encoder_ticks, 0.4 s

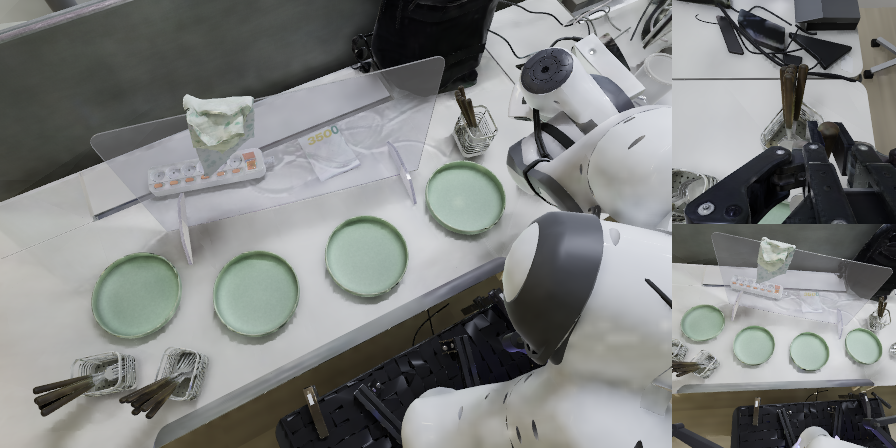R joints -27 6 -22 -128 -58 152 -89, 379 -505 304, -3 -64 -77, -100 4 1, 15. Camera 138 173 1039, 34 -17 -92, -45 -89 0
1744,2116,1796,589,1393,3776,1037,15

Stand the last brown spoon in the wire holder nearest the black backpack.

1741,2208,1758,671,1242,3830,1159,0
